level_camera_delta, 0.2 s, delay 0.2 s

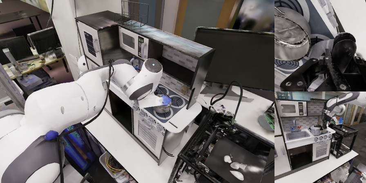R 36 630 618, -8 92 38, -98 0 -19, 31. Camera 1237, 0 68 74, 100 0 0

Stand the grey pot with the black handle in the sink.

R502493500499502499469
